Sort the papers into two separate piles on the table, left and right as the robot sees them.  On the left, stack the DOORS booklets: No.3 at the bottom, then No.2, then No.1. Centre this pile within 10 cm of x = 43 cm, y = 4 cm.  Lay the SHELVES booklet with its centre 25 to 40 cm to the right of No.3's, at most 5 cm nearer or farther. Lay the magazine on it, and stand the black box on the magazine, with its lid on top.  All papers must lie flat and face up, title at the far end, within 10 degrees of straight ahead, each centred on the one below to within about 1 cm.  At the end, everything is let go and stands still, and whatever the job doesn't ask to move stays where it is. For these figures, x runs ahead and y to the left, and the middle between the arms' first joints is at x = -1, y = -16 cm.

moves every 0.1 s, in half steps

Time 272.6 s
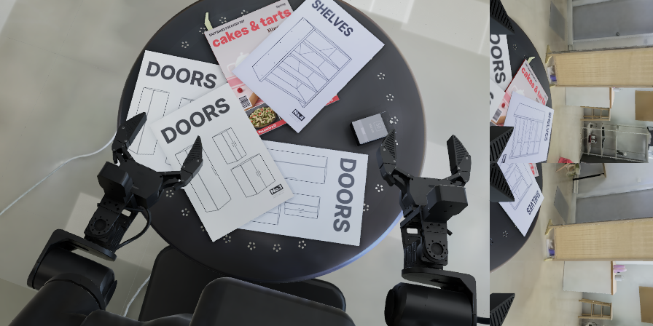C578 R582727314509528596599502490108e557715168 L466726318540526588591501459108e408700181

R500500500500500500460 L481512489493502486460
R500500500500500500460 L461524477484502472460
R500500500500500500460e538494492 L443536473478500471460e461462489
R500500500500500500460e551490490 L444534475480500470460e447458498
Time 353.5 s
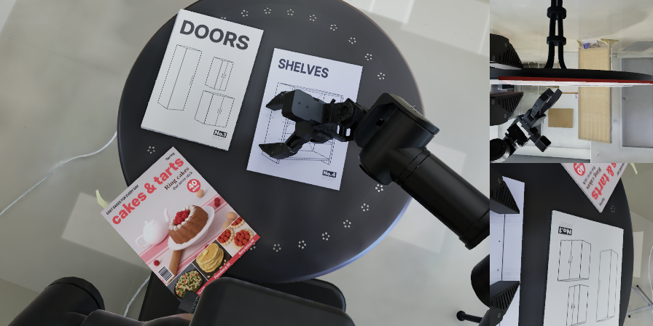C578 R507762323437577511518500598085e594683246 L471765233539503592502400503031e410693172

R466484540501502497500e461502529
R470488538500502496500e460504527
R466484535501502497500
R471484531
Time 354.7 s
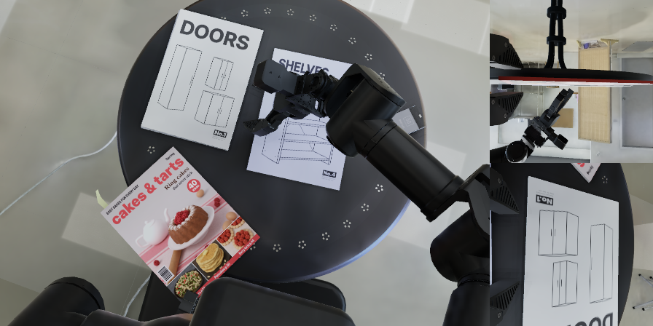C578 R501763334444582512523502597085e580683255 L471765233539503592502400503031e410693172

R489486505
R487484505
R487484505
R490488503
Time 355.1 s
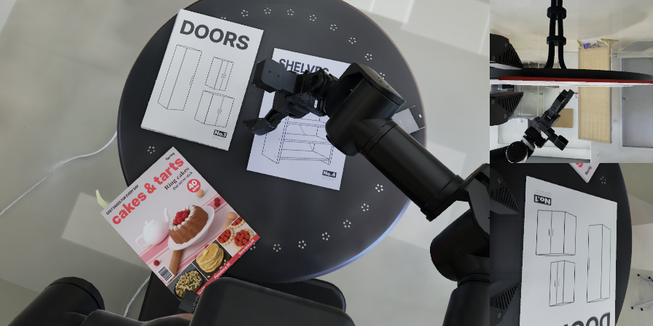C578 R500762334443581512522501597085e580682255 L471765233539503592502400503031e410693172

R494492501
R496496502
hold
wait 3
R505518506
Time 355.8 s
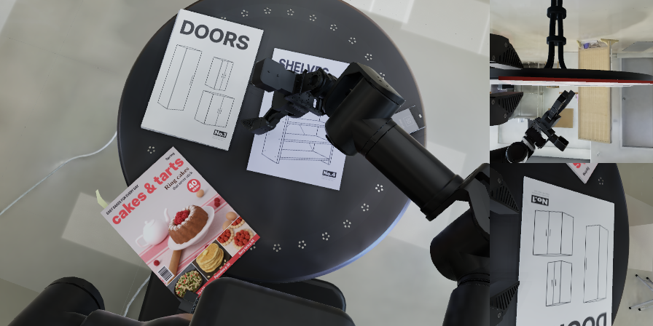C578 R499762335443581512522501598085e580683255 L471765233539503592502400503031e410693172

R510534511502502499500
R508536503
R502528495
R511514495
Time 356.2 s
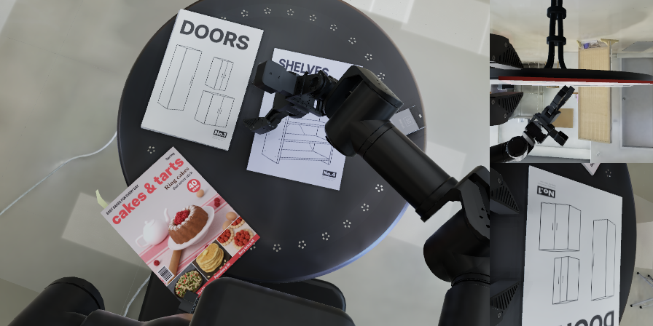C578 R500766336443581513522500597085e578684255 L471765233539503592502400503031e410693172

R523508493
R529504492
R529504490
R524504490
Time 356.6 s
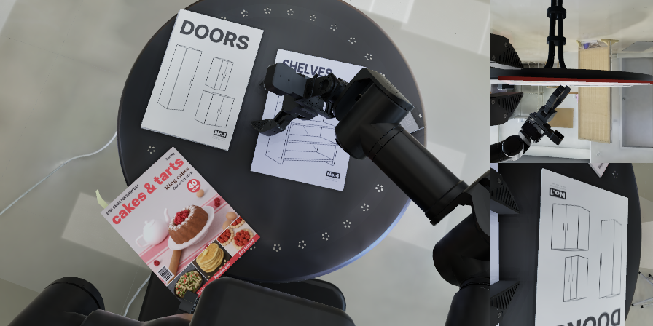C578 R505766335443581514523500597085e582684253 L471765233539503592502400503031e410693172

R524506490
R512498494
R503492496
R496464497
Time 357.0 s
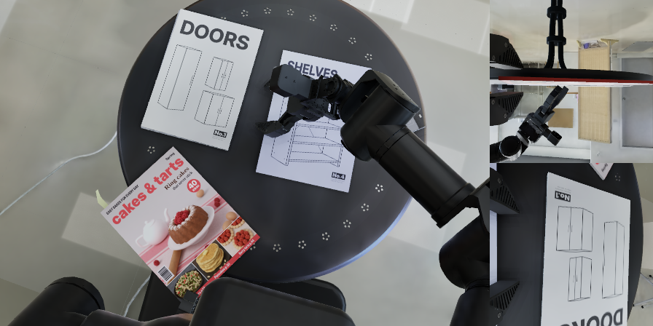C578 R507765334443581513522500597085e584683253 L471765233539503592502400503031e410693172

R502440499
R531444500500494496500
R558464495500488491500
R573476494501488488500
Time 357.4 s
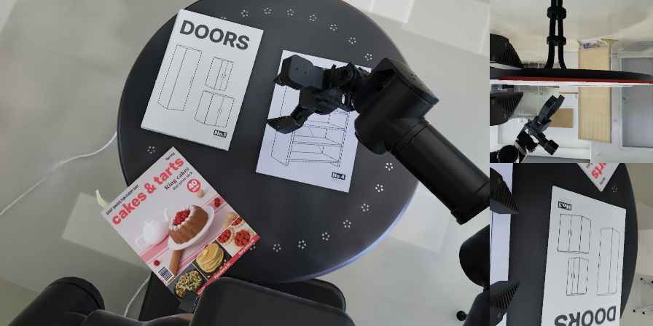C578 R514755333445583509517500599085e590677253 L471765233539503592502400503031e410693172

R545486495501492493500
R546488494503492492500
R559486488502486490500
R575480493502486490500
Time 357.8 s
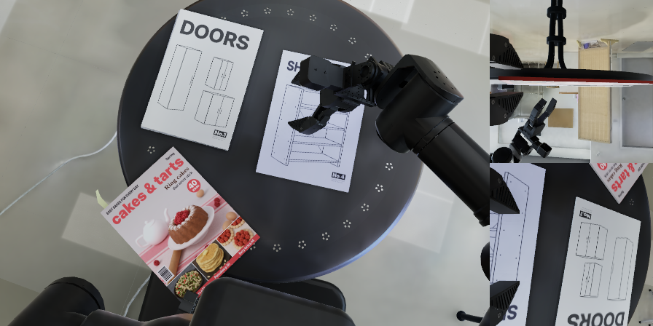C578 R525752331450586506508498600085e595673251 L471765233539503592502400503031e410693172

R547488496501492493500e517492489
R549496495501492493500e515496490
R559498488500488491500
R579498491501488488500
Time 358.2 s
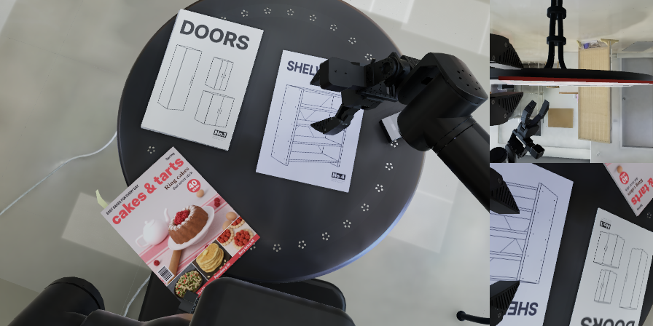C578 R536750330455589502499497600085e599671249 L471765233539503592502400503031e410693172

R550498497501492493500
R549502495501492493500
R563506488499486489500
R580508490500486487500
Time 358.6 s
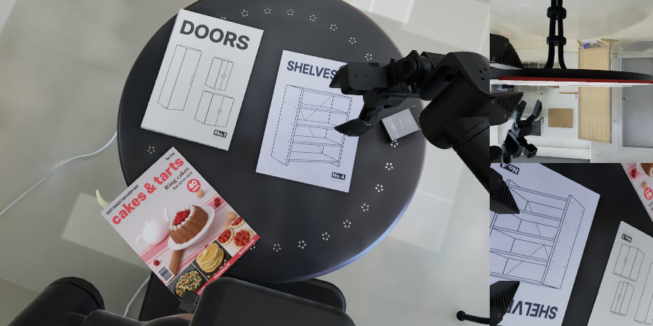C578 R547750328460592499490497599085e602668248 L471765233539503592502400503031e410693172

R550506497501494493500
R549506495501494493500
R564506490500486491500
R580508489501486488500
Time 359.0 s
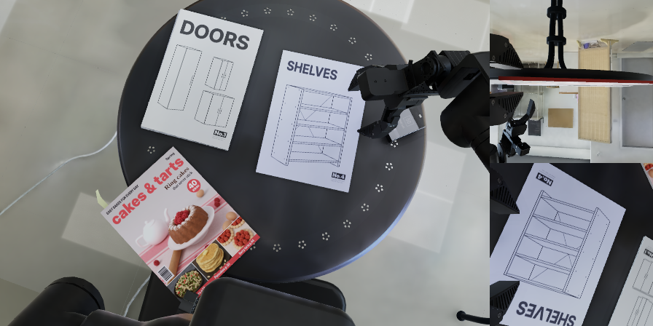C578 R559751327466594496481497598085e604667247 L471765233539503592502400503031e410693172

R551506494501494493500
R550506492499492494500e504506494
R564506490499486489500
R568508492500488491500
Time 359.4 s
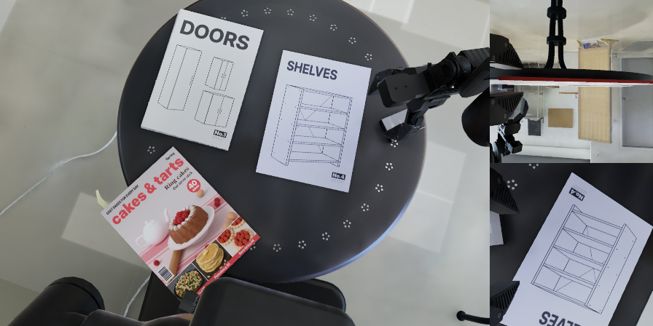C578 R570752325473596494472498596085e604667246 L471765233539503592502400503031e410693172

R546504494501492493500
R542504494501494493500
R537504493500492496500
R539504493500496496500
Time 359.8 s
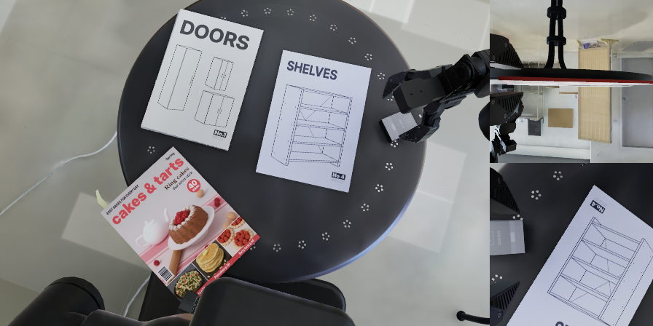C578 R578752324477597493467499594085e605666246 L471765233539503592502400503031e410693172

R533504494500496496500
R525504496500496496500
R521504496
R516502496498496496500
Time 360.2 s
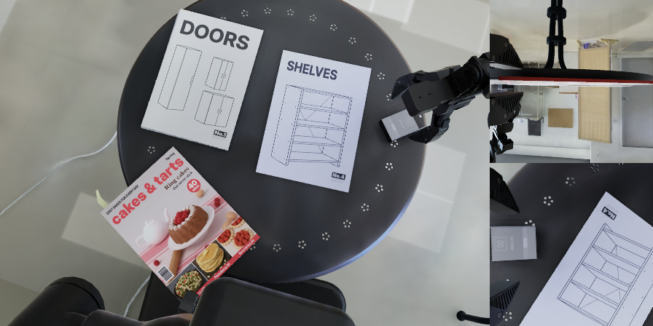C578 R583753324479598492464500593085e605666246 L471765233539503592502400503031e410693172

R518502495
R515502499501498497500
R516504496501498497500
R512502496
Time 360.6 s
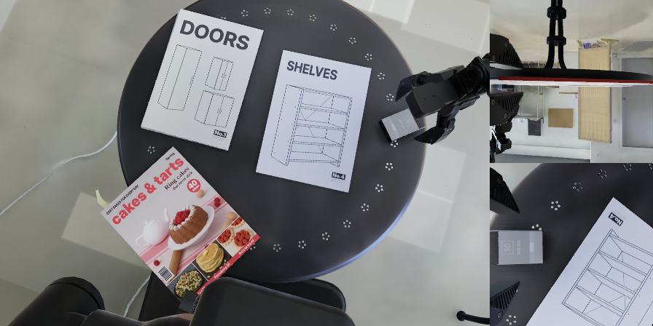C578 R585753323481598492462500593085e605665246 L471765233539503592502400503031e410693172

R506502499
hold
hold
hold
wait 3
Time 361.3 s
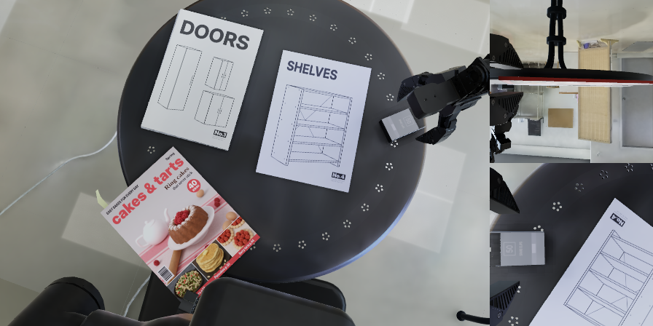C578 R586753323481598492463500593085e604666246 L471765233539503592502400503031e410693172

R496522500 L500500500500500500469
R488546499 L500500500500500500469
R483560493 L500470500500500500478
R483560493 L500444500
